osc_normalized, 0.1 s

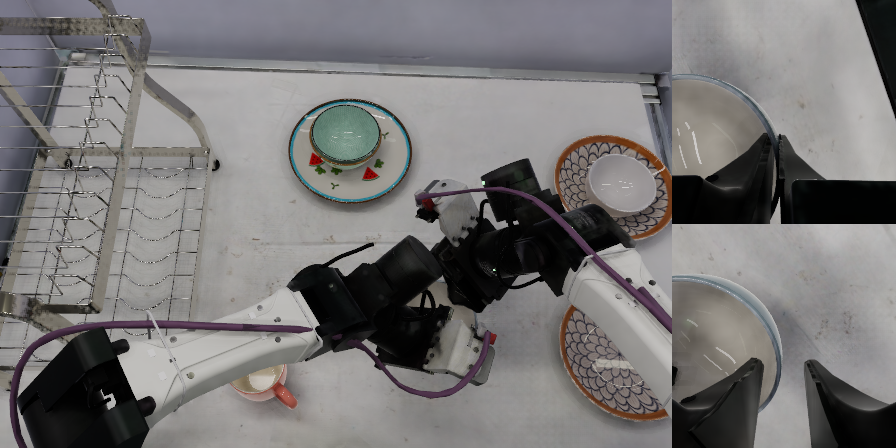R 272 -146 141, 20 41 -89, 78 -62 -12, 32. L 172 -103 127, -20 -71 -67, -94 33 -6, 6. Camera -9 25 908, 43 0 -90, 3 -100 1

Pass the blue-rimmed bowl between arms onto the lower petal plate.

[0.000, 0.000, 0.000, 0.000, 0.000, 0.000, 0.30, 0.000, 0.000, 0.000, 0.000, 0.000, 0.000, 1.00]
